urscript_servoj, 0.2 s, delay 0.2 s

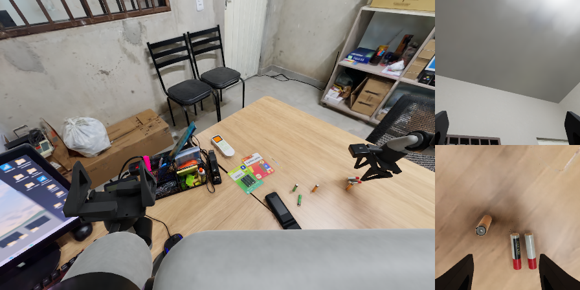R joints -32 79 -46 -86 5 -7 -60, 426 -434 79, 3 23 -97, 99 -12 0, 50. L joints 52 19 22 -141 9 -79 -3, 239 241 372, 26 -18 95, 19 -95 -23, 89. Torso joints 607. Base. Camera 64 61 602, 70 2 -72, 0 -100 -2
servoj([-0.5656, 1.3833, -0.8079, -1.4995, 0.0865, -0.1237, -1.0428]) # right
rq_move(114) # right
servoj([0.9046, 0.3261, 0.3897, -2.4547, 0.1539, -1.3868, -0.0607]) # left
rq_move(3) # left
set_torso([0.607])
set_base([0.000, 0.000, 0.0000])

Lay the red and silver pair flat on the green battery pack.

servoj([-0.5794, 1.2573, -0.7993, -1.4406, -0.2285, -0.0551, -1.0533]) # right
rq_move(113) # right
set_base([0.000, 0.000, 0.0005])
